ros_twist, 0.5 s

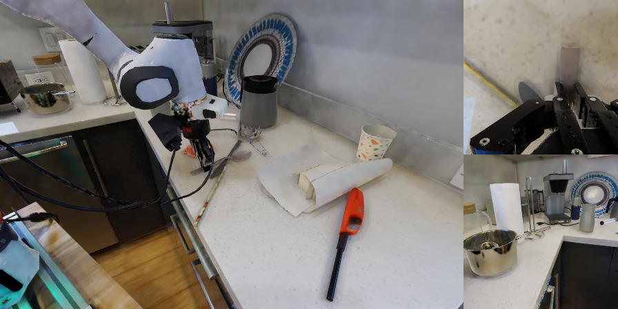R 461 -224 14, 12 -6 -99, 42 91 0, 14. Camera 67 -597 405, 68 48 -55, 57 -82 0

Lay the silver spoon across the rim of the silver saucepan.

twist: {linear: {x: 0.000, y: 0.000, z: 0.005}, angular: {x: 0.00, y: 0.00, z: 0.00}}
gripper: {position: 0.000}
